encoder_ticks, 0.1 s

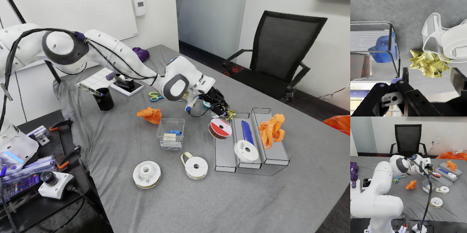R joints 3 81 -39 -61 16 170 39, 825 -338 40, 47 -52 -72, 74 67 0, 61. Camera 301 -730 599, 38 63 -68, 81 -58 -8
2085,2974,1608,1353,2227,3984,2487,61

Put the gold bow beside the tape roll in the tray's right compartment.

2079,2979,1611,1355,2224,3994,2477,61
